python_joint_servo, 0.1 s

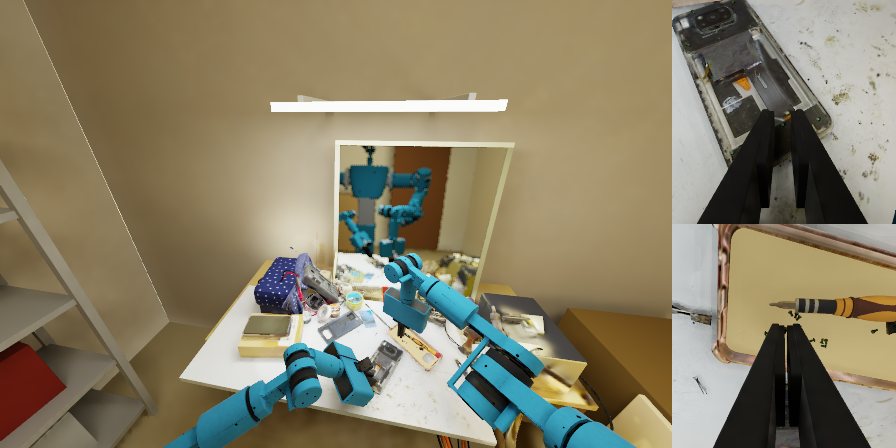R joints 157 -102 46 35 36 -96 -104, 603 -229 28, -1 -1 -100, -67 -74 1, 1. L joints -107 -104 153 -89 -11 66 1, 450 -101 24, 25 -63 -74, -93 -37 0, 10. Torso joints 177. Base. Camera 51 -2 724, 90 0 -44, 0 -100 0
right.servo_j([2.740, -1.772, 0.800, 0.610, 0.627, -1.674, -1.813])
right.gripper.move(0.001)
left.servo_j([-1.871, -1.810, 2.676, -1.555, -0.190, 1.156, 0.026])
left.gripper.move(0.010)
torso.move(0.177)
base.move(0.000, 0.000, 0.000)

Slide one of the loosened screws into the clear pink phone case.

right.servo_j([2.740, -1.774, 0.800, 0.600, 0.627, -1.664, -1.815])
right.gripper.move(0.000)
left.servo_j([-1.875, -1.812, 2.677, -1.551, -0.193, 1.168, 0.022])
